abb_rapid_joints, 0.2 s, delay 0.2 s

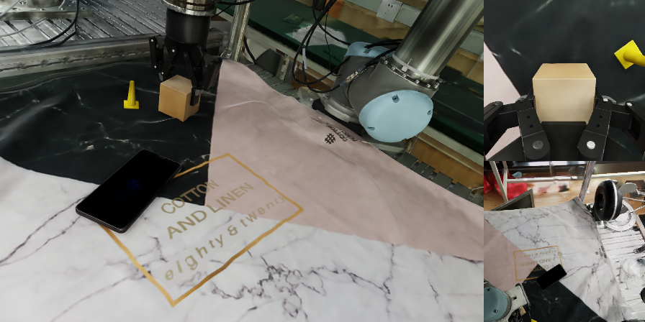R joints -45 -97 120 -111 -89 -61, 362 -199 48, -1 1 -100, 32 -95 -1, 60. Camera 757 252 370, -66 -45 -60, -68 70 22
MoveAbsJ [-45.0,-97.3,120.1,-111.5,-89.1,-60.9], vmax, fine, tool0;
g_MoveTo 59.6;

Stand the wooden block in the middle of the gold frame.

MoveAbsJ [-34.4,-98.6,116.2,-106.5,-89.0,-50.4], vmax, fine, tool0;
g_MoveTo 19.0;
